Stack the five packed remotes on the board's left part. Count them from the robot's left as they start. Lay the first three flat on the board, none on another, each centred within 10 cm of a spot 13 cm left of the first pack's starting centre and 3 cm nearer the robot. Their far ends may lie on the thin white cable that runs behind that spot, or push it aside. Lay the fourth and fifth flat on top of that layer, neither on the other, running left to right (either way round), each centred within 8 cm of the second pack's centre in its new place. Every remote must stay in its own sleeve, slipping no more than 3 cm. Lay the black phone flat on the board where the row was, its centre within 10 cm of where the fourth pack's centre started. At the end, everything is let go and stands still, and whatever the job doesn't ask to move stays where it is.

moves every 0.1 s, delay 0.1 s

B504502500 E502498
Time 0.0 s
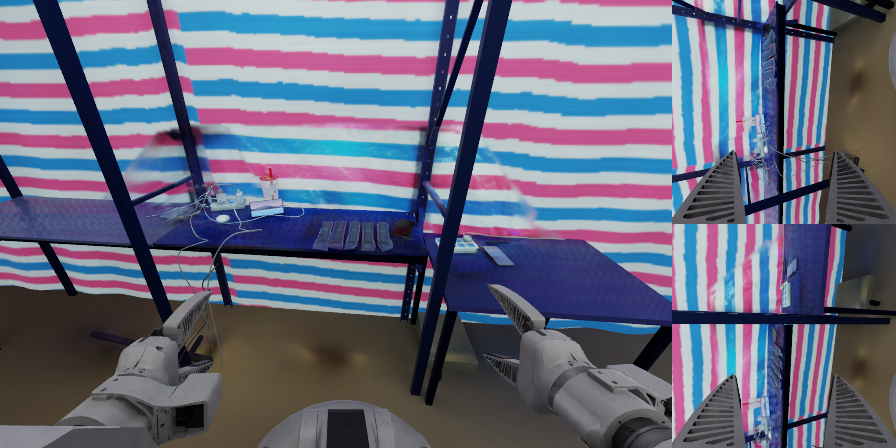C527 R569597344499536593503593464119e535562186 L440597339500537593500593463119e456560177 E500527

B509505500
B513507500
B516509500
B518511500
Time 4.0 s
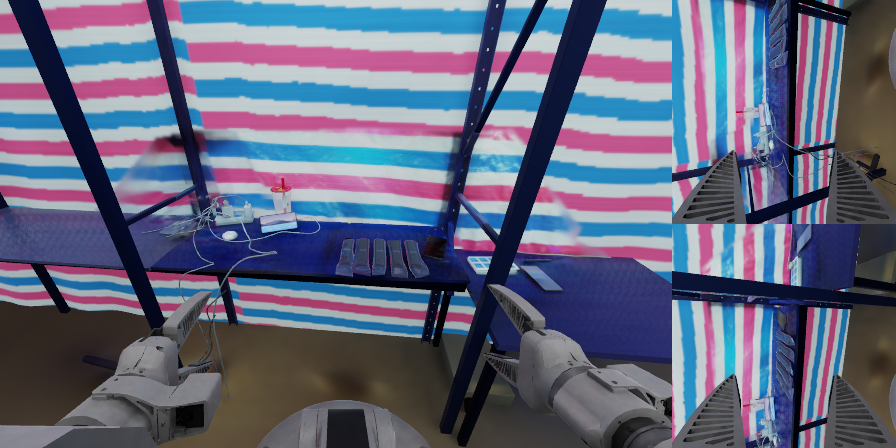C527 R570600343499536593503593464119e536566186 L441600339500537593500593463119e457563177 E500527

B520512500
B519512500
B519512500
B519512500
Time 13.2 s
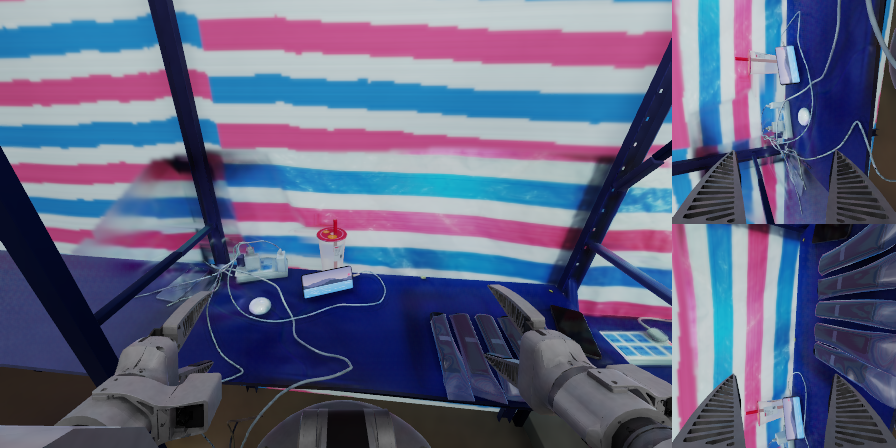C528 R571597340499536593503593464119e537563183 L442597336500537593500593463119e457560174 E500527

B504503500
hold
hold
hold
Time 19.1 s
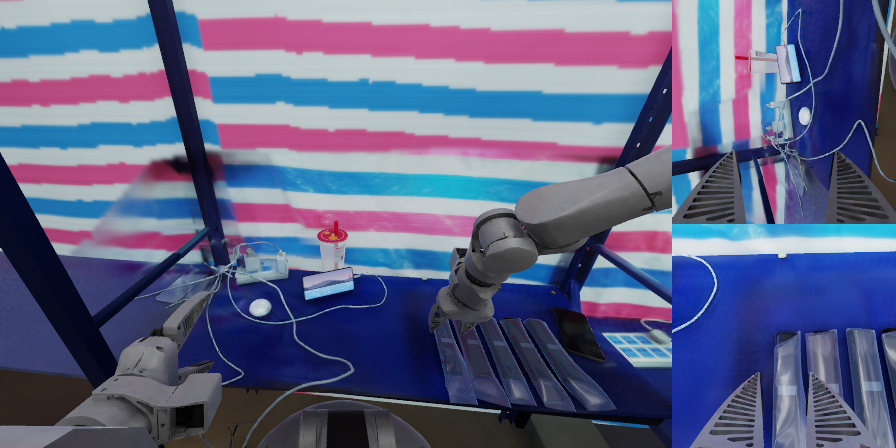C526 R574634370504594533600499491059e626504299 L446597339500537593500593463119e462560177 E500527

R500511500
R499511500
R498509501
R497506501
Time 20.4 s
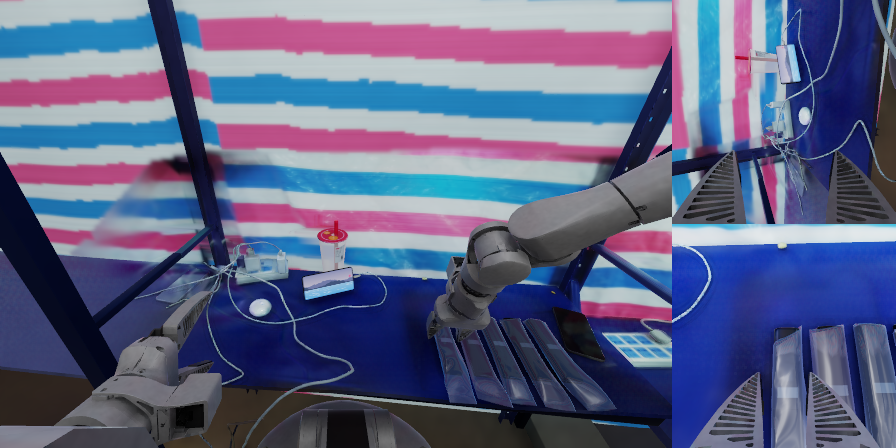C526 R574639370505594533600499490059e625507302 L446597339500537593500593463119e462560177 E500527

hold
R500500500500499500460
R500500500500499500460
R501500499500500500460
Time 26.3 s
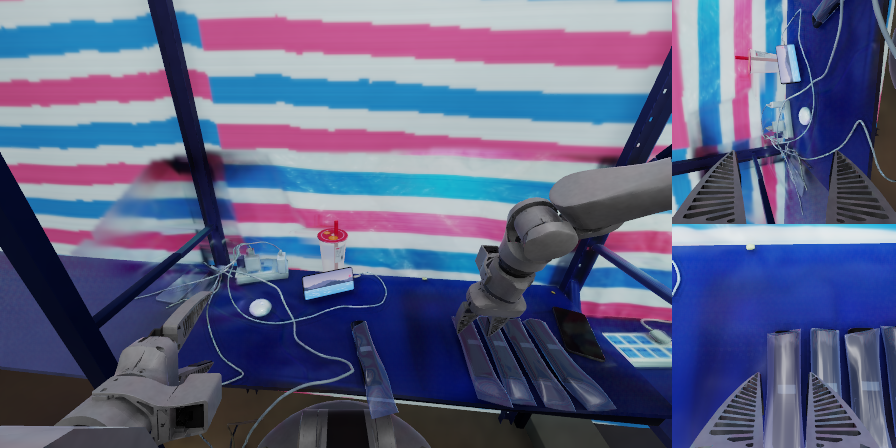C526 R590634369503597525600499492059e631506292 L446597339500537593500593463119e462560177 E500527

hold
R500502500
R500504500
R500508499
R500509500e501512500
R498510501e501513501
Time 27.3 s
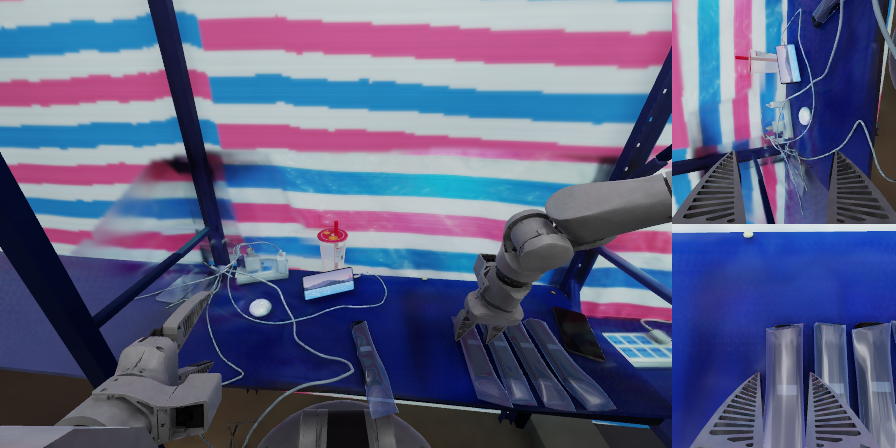C526 R590639368503597525600499492059e632510292 L446597339500537593500593463119e462560177 E500527

R499500503
R499499503
R498499503
R498499503
R498499503
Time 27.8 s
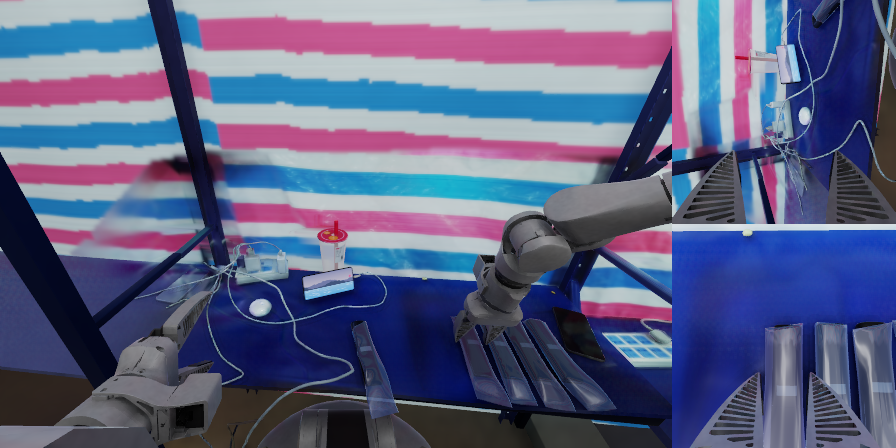C526 R590639368503597525600498492059e631511292 L446597339500537593500593463119e462560177 E500527

hold
hold
hold
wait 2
R500500500500501500460
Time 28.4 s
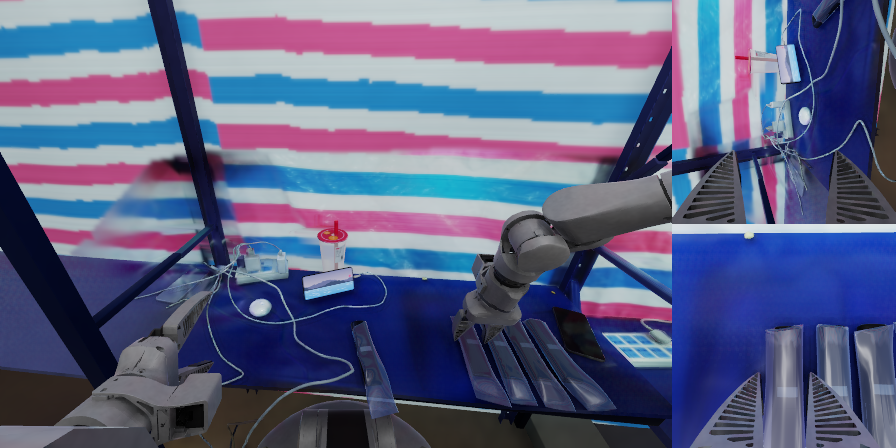C526 R589639369503597525600499492059e631511293 L446597339500537593500593463119e462560177 E500527

R500500500500501500460
R500500499500500500460
R500500498499500500460
R500500498499500500460
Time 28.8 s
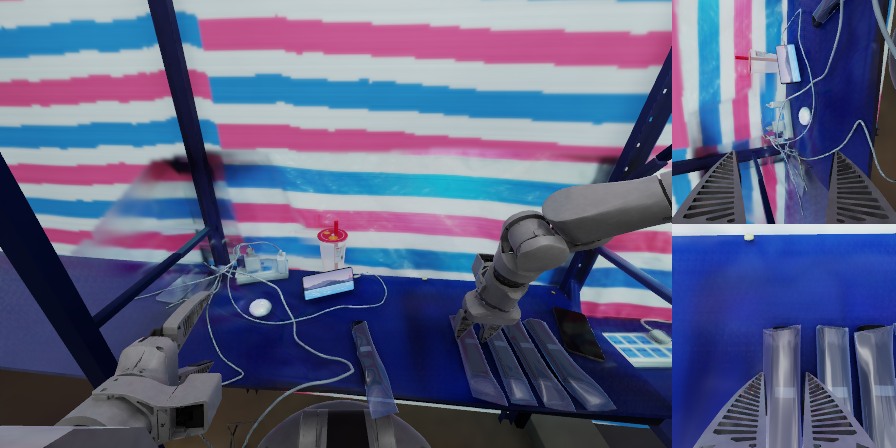C526 R589639369504597525600498492049e631511293 L446597339500537593500593463119e462560177 E500527

R499495498
R497491499
R483488499
R470488498500499500490
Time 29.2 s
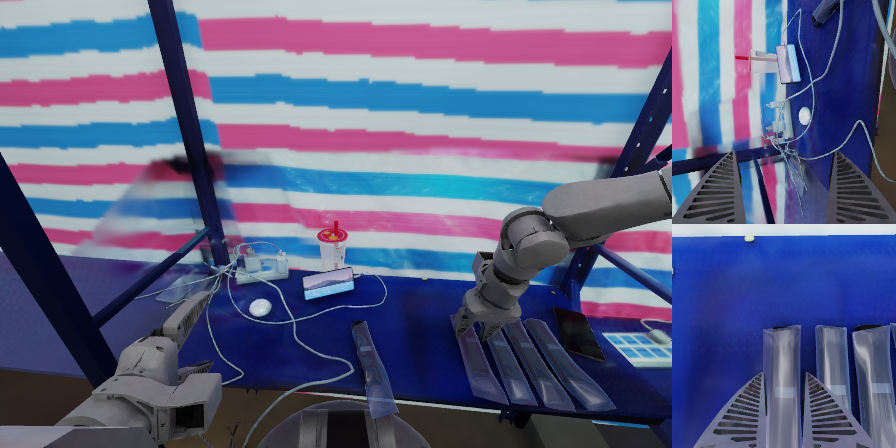C526 R588637369504597525600498492049e631510294 L446597339500537593500593463119e462560177 E500527

R455493497501494500490
R446499495500490500490
R440502493499487500490
R439503493499485500490
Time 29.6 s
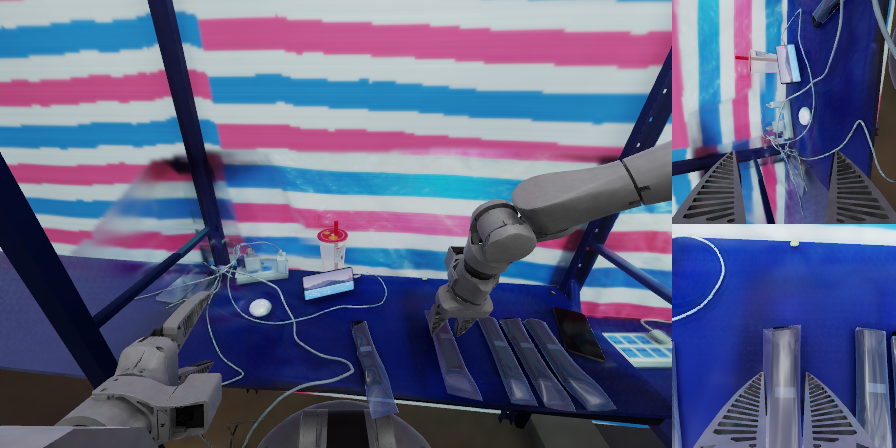C526 R570634369501597526600499501049e625507301 L446597339500537593500593463119e462560177 E500527

R444504492499488500490
R448504492499490500490
R461506494500494499490
R472507496
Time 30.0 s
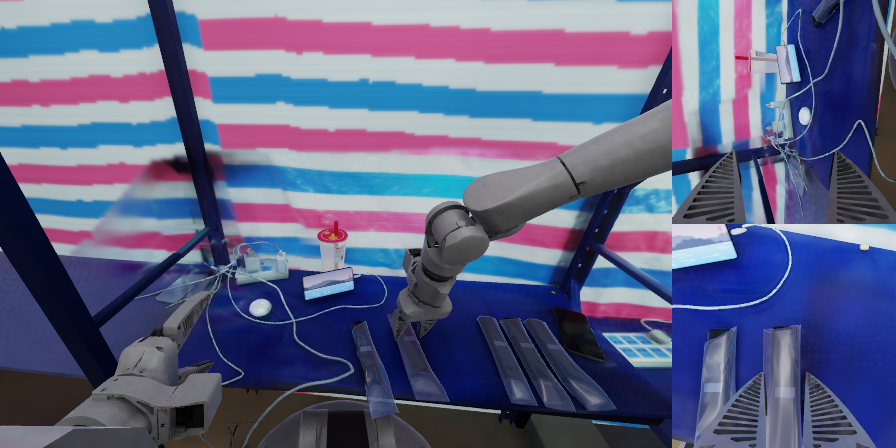C526 R548634367497597525599499517049e615507312 L446597339500537593500593463119e462560177 E500527

R484509497
R490511498
R496509499
R499506500e494496503
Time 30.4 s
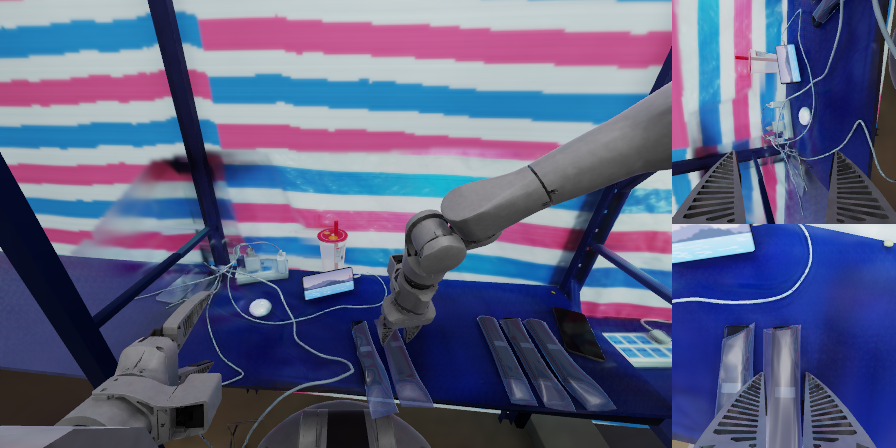C526 R542638366497597525598498518049e610509316 L446597339500537593500593463119e462560177 E500527

R500503501e496494502
hold
hold
hold
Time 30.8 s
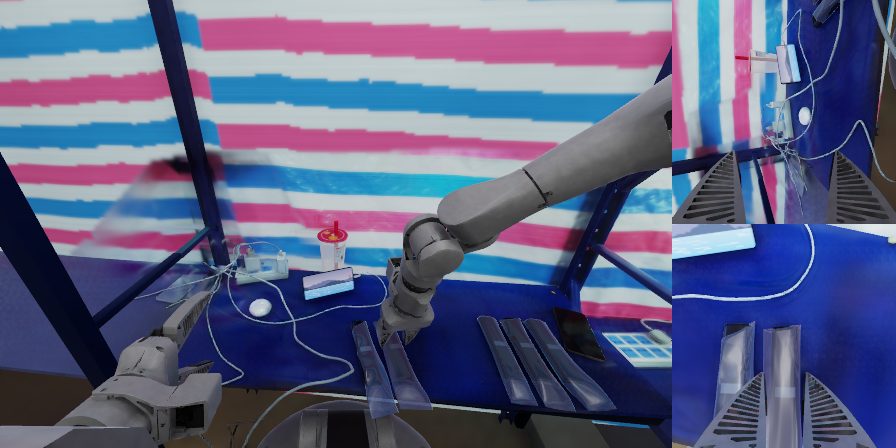C526 R542639366497597525598498518049e609508317 L446597339500537593500593463119e462560177 E500527

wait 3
R500500500500500500514
R500500500500500500512
R500500500500500500511
hold
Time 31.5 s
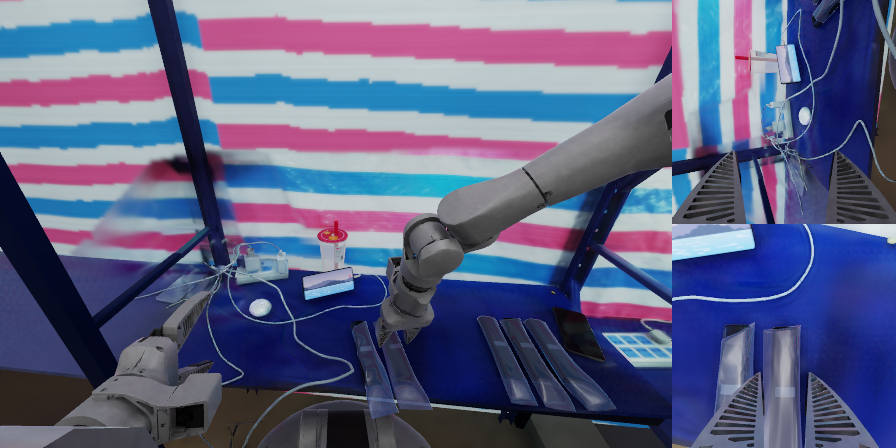C526 R542639366497597525598498518057e609508317 L446597339500537593500593463119e462560177 E500527

hold
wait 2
R500493500
R500485500
R507481499
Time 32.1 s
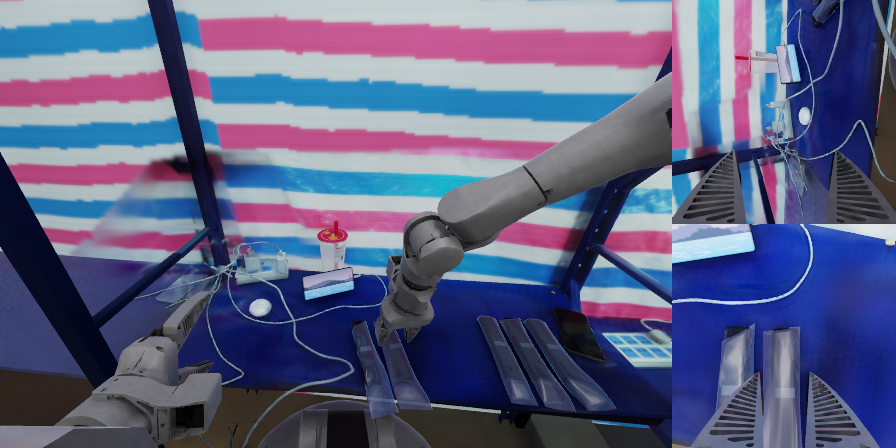C526 R542637366497597526599498517059e609507316 L446597339500537593500593463119e462560177 E500527

R512480500
R532488500499502500500
R548495500498504500500
R559498502498506500500
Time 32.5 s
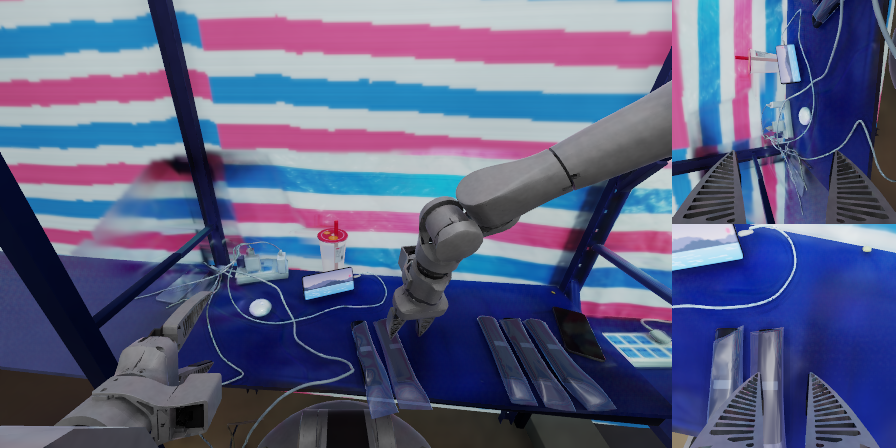C526 R551632366498597524599499515059e615503311 L446597339500537593500593463119e462560177 E500527

R564498505498509500500
R566499505497511501500
R566500505497511501500
R566500504498510500500
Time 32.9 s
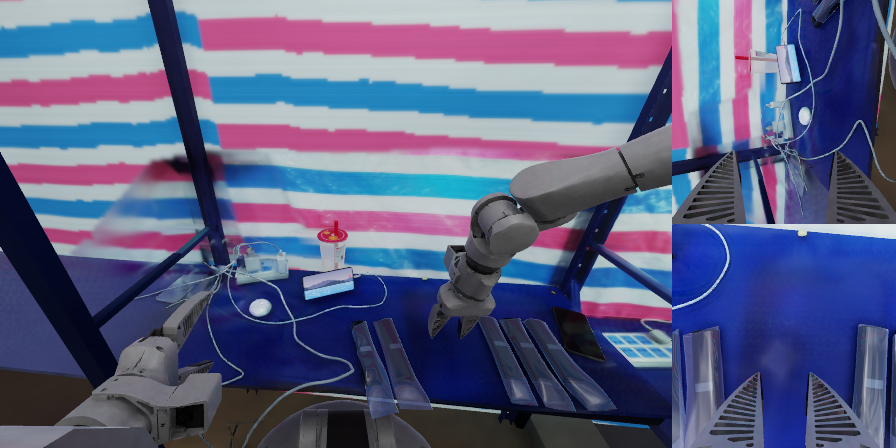C526 R576633366500598520600499502059e626504300 L446597339500537593500593463119e462560177 E500527

R565501504498509500500e518517474
R554500503498506500500e514518479
R544502500498504500500
R528502499
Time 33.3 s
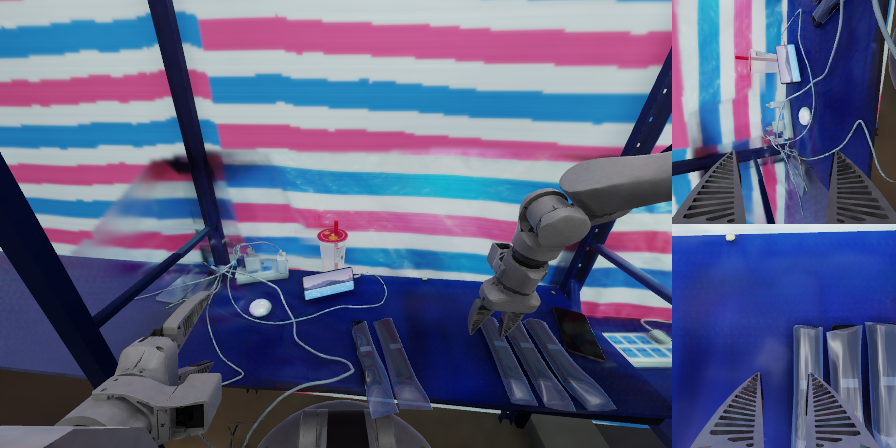C526 R599633368502599517600500491059e632509291 L446597339500537593500593463119e462560177 E500527

R519501499
R509501499
R505500499e502505496
R502500499e502505497
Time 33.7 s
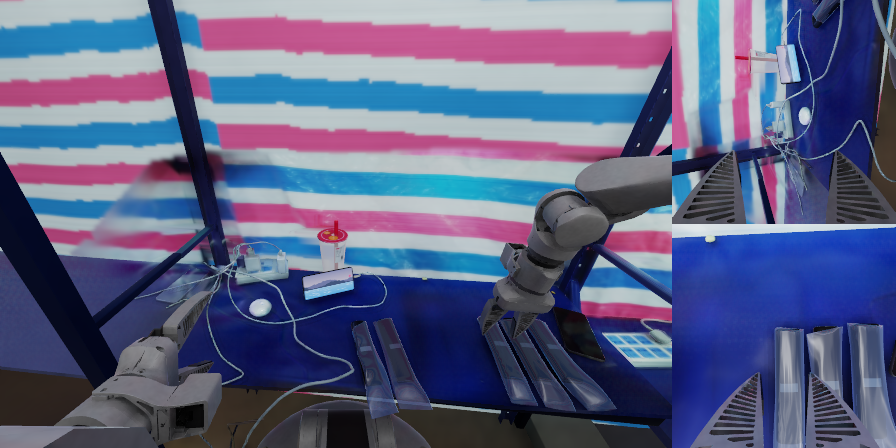C526 R605634368502599516599500489059e633510289 L446597339500537593500593463119e462560177 E500527

R503501499
R503501498
R502500499
hold
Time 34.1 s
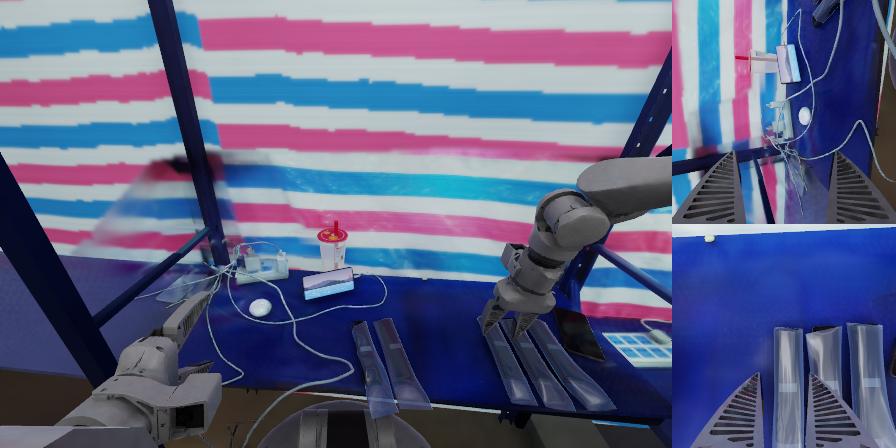C526 R605634368502599516599500489059e633511289 L446597339500537593500593463119e462560177 E500527

hold
hold
hold
R500503500
R501505501
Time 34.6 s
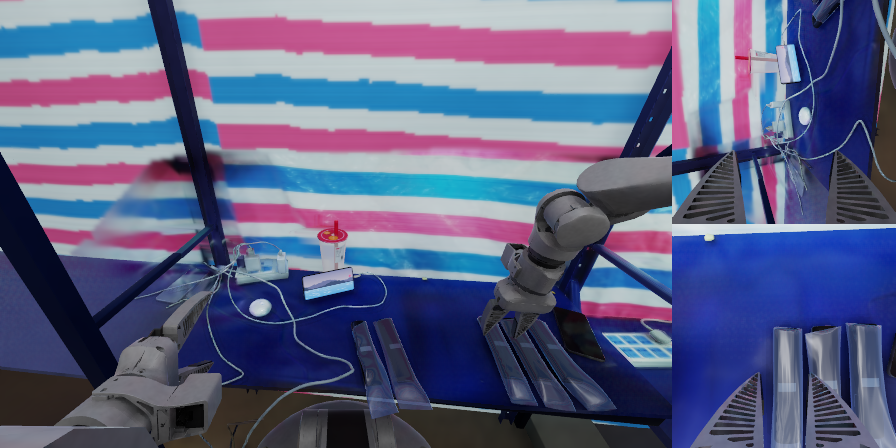C526 R606634367502599516599499490059e633511289 L446597339500537593500593463119e462560177 E500527

R500507501501499500500
R500508503
R498509502
R497510502
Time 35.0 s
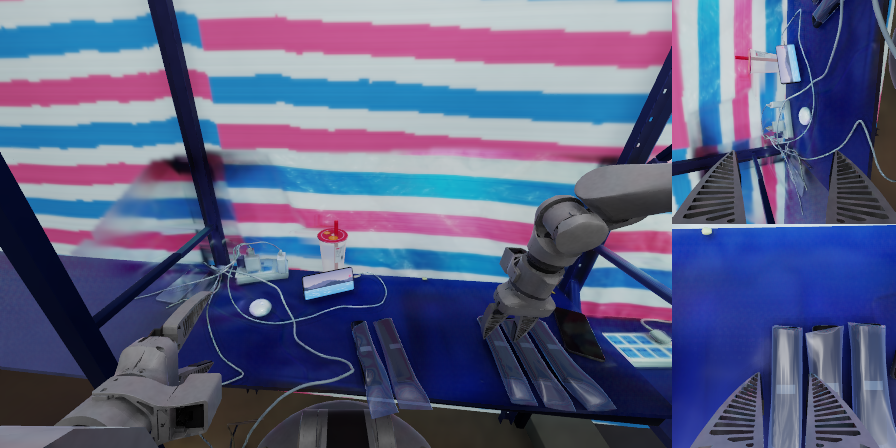C526 R606637367503599516600499491059e633512289 L446597339500537593500593463119e462560177 E500527

R498507503
R498505503
R499502503
R499500503
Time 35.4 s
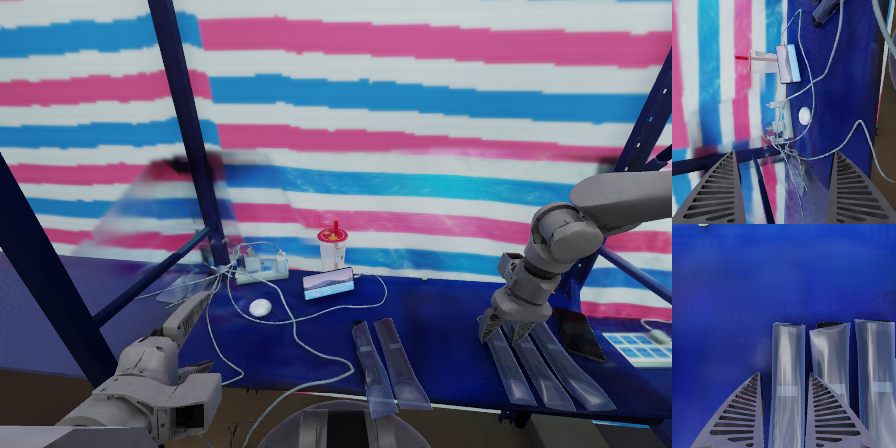C526 R605639367503599516600499491059e633513290 L446597339500537593500593463119e462560177 E500527

R499499503
R499499503
R499499503
R499499503
R499500502
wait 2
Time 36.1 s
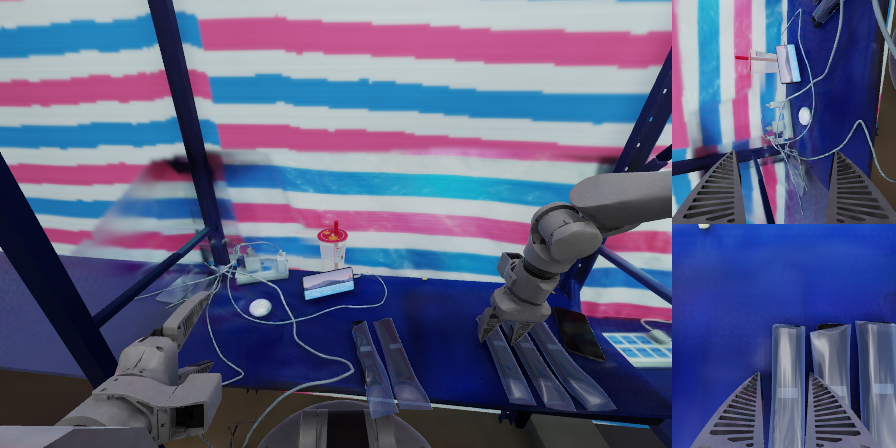C526 R605639368502599517600499491059e633513290 L446597339500537593500593463119e462560177 E500527

hold
hold
R500500500500500500460
R500500500500500500460
R500500500500500500460
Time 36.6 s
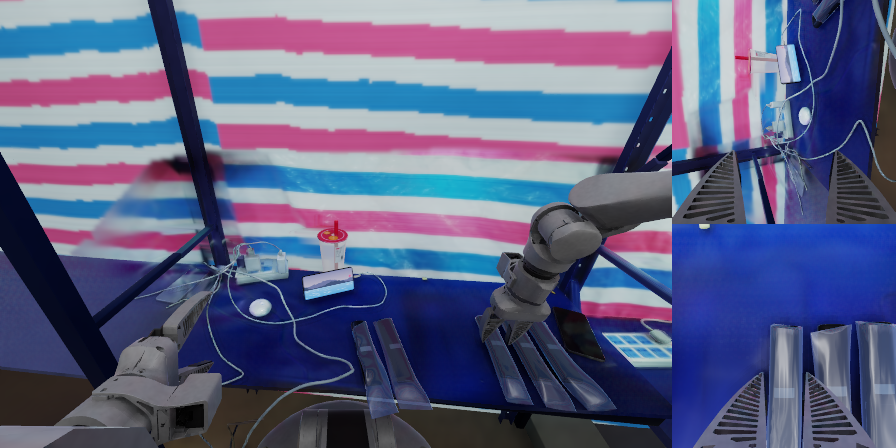C526 R605640368502599517600499491049e633513290 L446597339500537593500593463119e462560177 E500527

R500500500500500500460
R500500500500500500460
R498494500
R496488500
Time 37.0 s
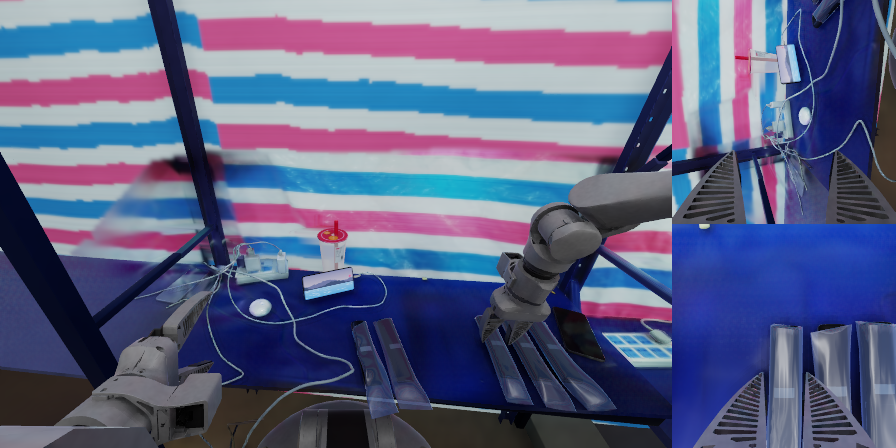C526 R605639368502599517600499491049e633513290 L446597339500537593500593463119e462560177 E500527

R478487499500499500490
R461489498499497500490
R444493499500491500490
R436499497500485500490e484499526
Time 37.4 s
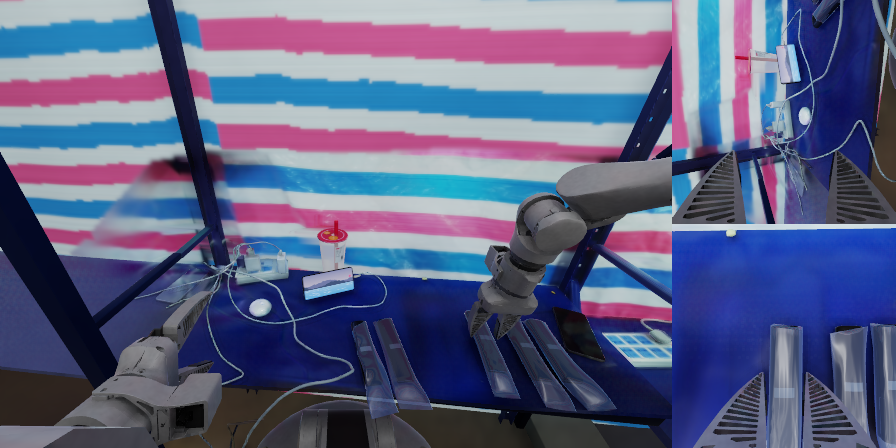C526 R594635369502598517600499494049e631511293 L446597339500537593500593463119e462560177 E500527

R433502494499484500490e481502529
R437505492498485499490
R449506492498490499490
R460507493499495499490
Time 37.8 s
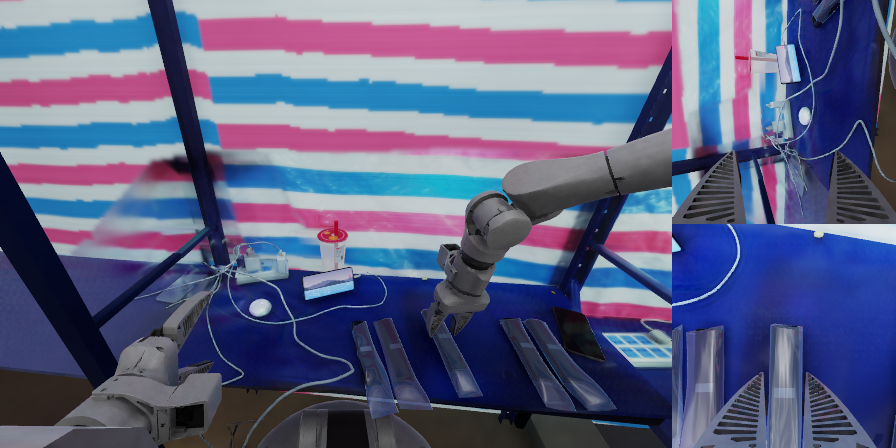C526 R569634369498598517599500514049e624510304 L446597339500537593500593463119e462560177 E500527

R475509495
R484511496
R494510497
R499507498
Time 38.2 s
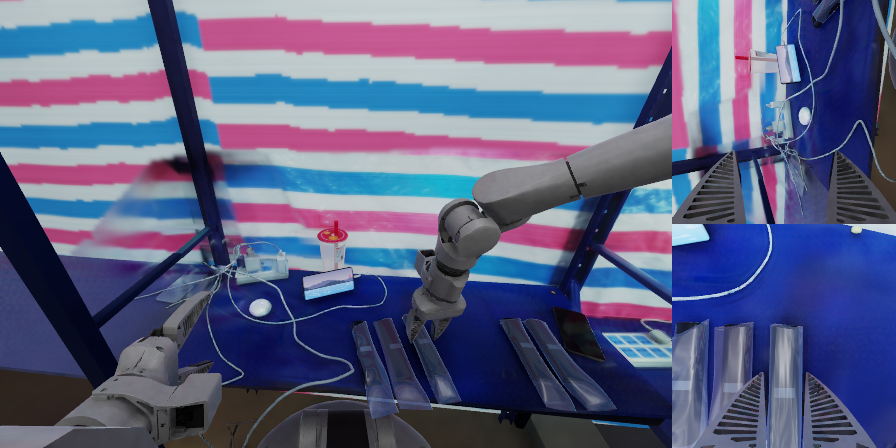C526 R559638367498599517598499517049e618511310 L446597339500537593500593463119e462560177 E500527

R501503499
hold
hold
hold
R500500500500500500514
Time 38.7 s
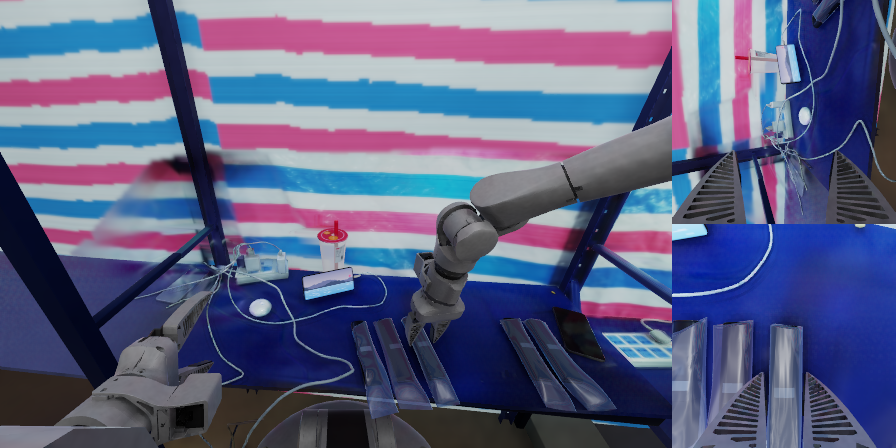C526 R559639367498599517599499517049e618512310 L446597339500537593500593463119e462560177 E500527

R500500500500500500512
R500500500500500500511
hold
hold
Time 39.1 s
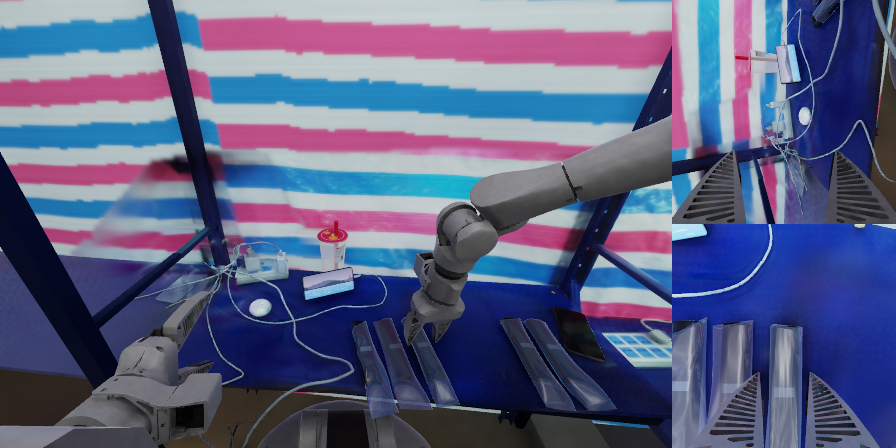C526 R559639367498599517599499517059e618512310 L446597339500537593500593463119e462560177 E500527

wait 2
R500493500
R500486500
R506481499
R511480498
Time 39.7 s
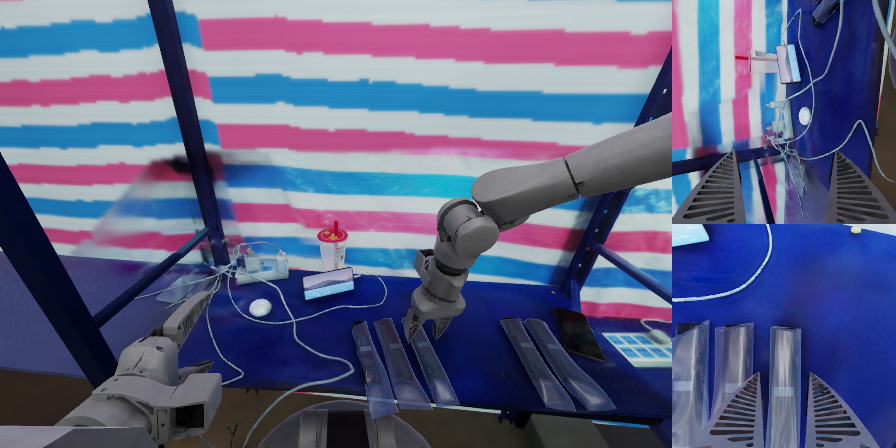C526 R559636368498599517599499517059e619511309 L446597339500537593500593463119e462560177 E500527

R530487497499502500500
R547494496498503500500
R560499499498506500500
R564500500497510500500
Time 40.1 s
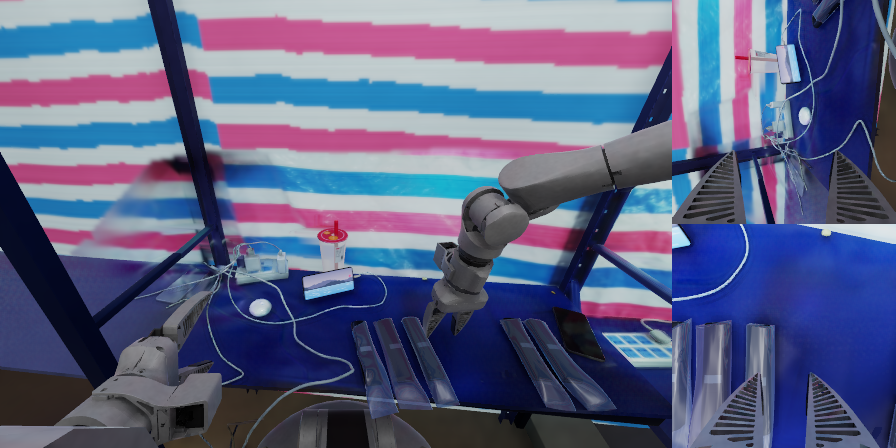C526 R572632367499599515599499514059e624509303 L446597339500537593500593463119e462560177 E500527

R566501499496512500500
R566501499496511500500
R566502498497510500500e512516480
R566502497497510500500e510517483
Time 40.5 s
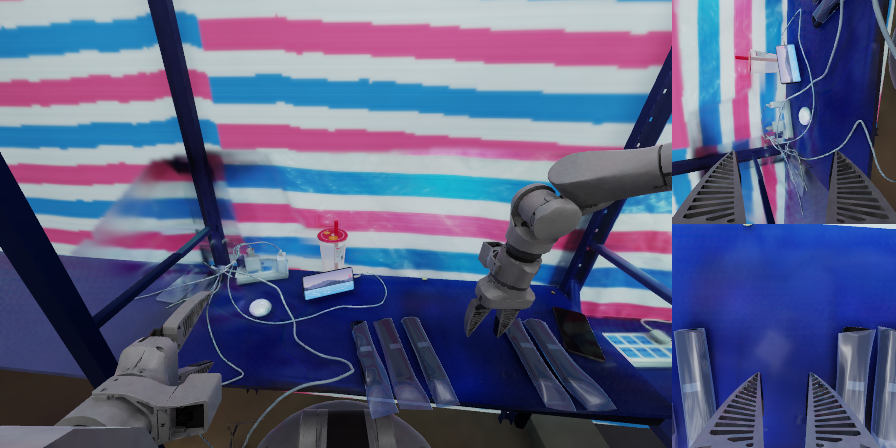C526 R598633367501599511600499499059e630512295 L446597339500537593500593463119e462560177 E500527

R554504494497507500500
R543504495498504500500
R526502497
R517501497
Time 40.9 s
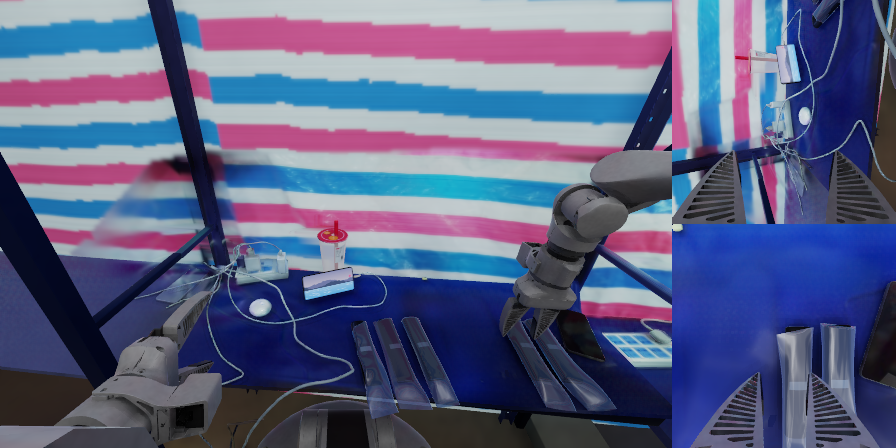C526 R618634367502600509600499491059e633516291 L446597339500537593500593463119e462560177 E500527

R507500498
R503500498
R500500498
R500500498
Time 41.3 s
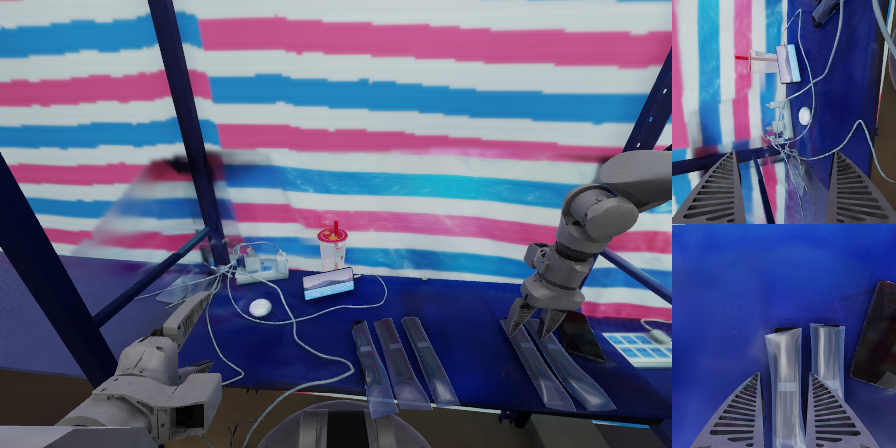C526 R621634366502600508600499490059e633516290 L446597339500537593500593463119e462560177 E500527

R500500498
R500500498
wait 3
R500502499
R500504499
R500507499
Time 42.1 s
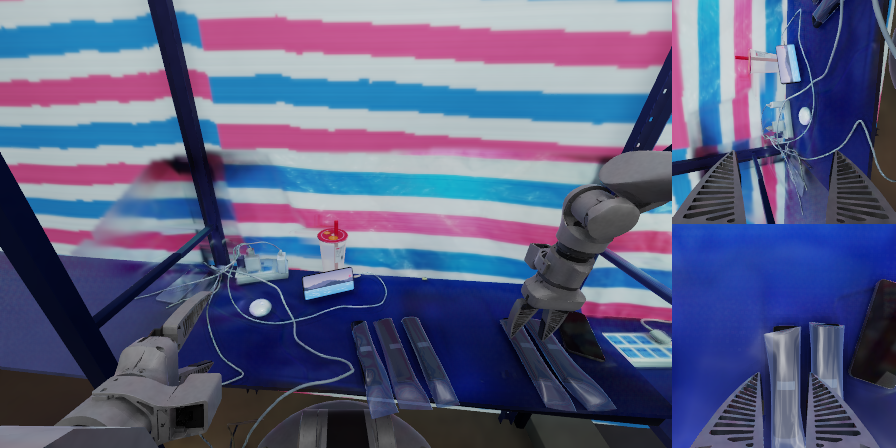C526 R621634366502600508600499491059e633516290 L446597339500537593500593463119e462560177 E500527

R500509500500499500500
R499510501
R498510502
R498507503
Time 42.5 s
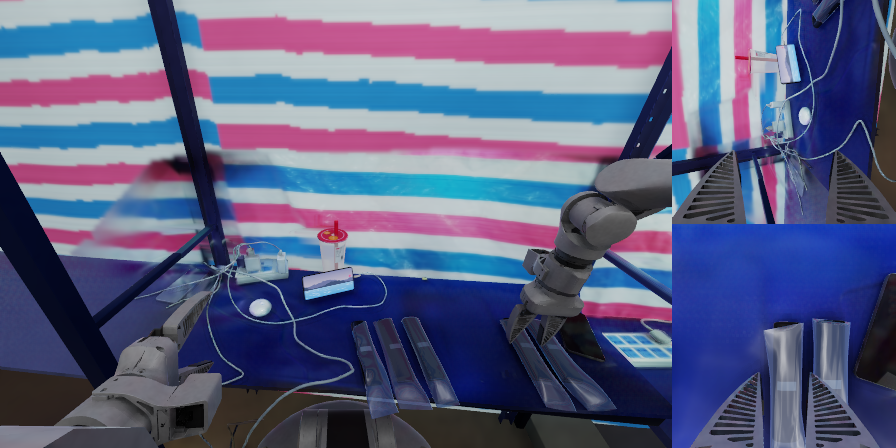C526 R621638365501600507600499492059e633517290 L446597339500537593500593463119e462560177 E500527

R499505503
R499502503
R500501503
R500500503
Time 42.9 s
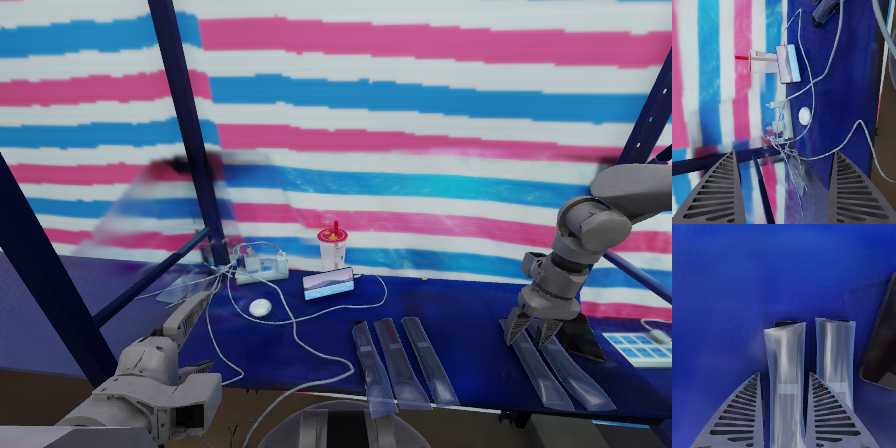C526 R620639365501600507600499492059e633518291 L446597339500537593500593463119e462560177 E500527

R500500503
R500500503
R500500503
R500499502
R500499501
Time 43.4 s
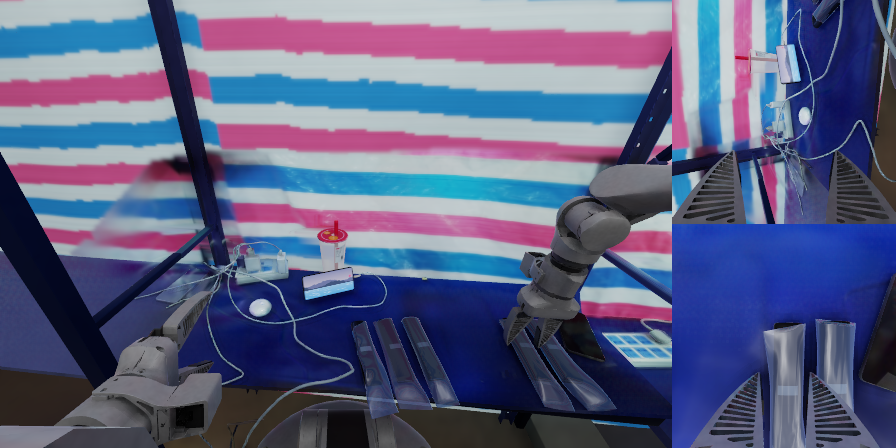C526 R620640366502600508600499492059e633518291 L446597339500537593500593463119e462560177 E500527

hold
R500500500500500500460
R500500500500500500460
R500500500500500500460
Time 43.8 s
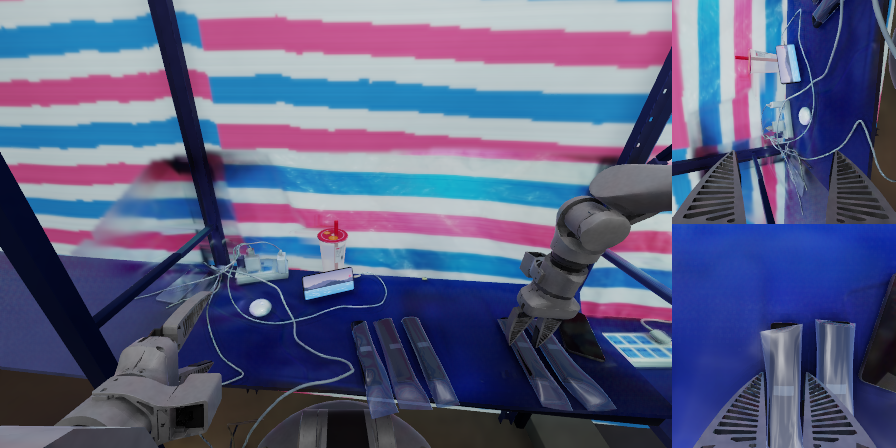C526 R620640366502600508600499492049e633518291 L446597339500537593500593463119e462560177 E500527

R500500500500500500460
R500500500500500500460
R500494500
R500487500
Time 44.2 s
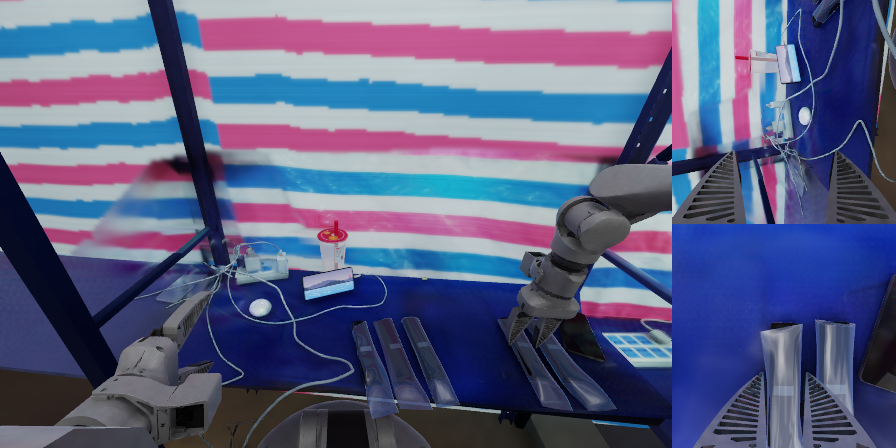C526 R620639366502600508600499492049e633518291 L446597339500537593500593463119e462560177 E500527

R495477498
R489472495
R474479492500493501490
R462488489500487500490
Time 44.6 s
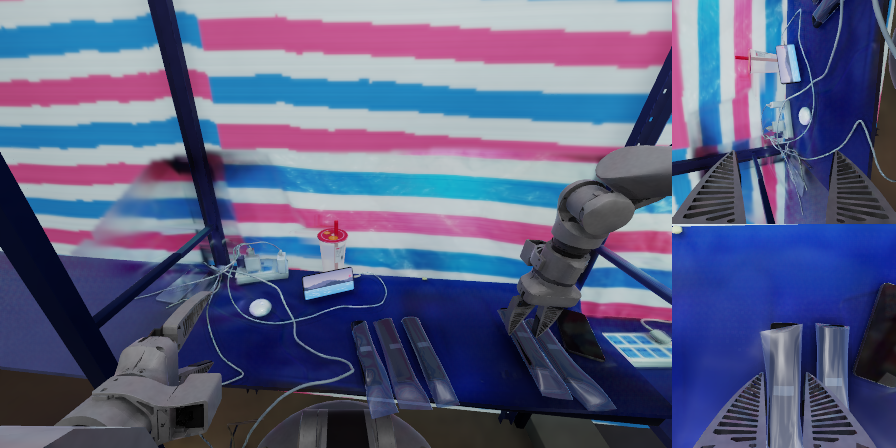C526 R617631366501600508600499493049e633515290 L446597339500537593500593463119e462560177 E500527

R459495488499478500490
R462497491500471499490
R464500488499468500490
R467502486498468500490
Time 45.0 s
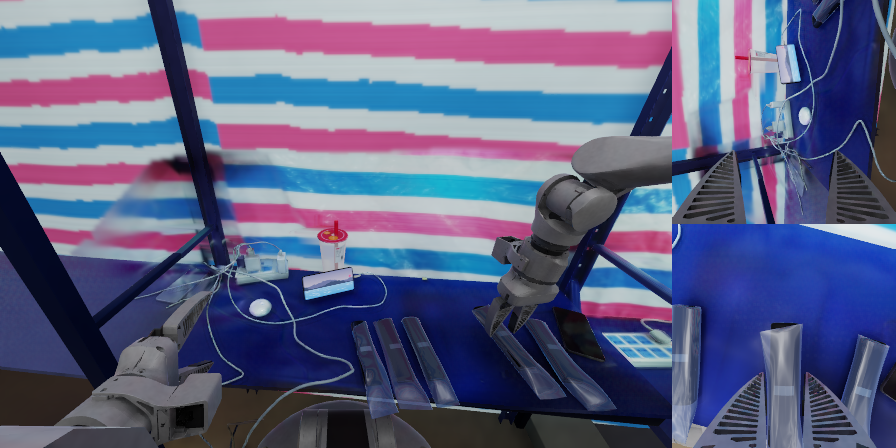C526 R601628365499600510597499525049e632513292 L446597339500537593500593463119e462560177 E500527

R470503487498469499490
R470503487498469499490
R470502487498469500490
R471502487498469500490
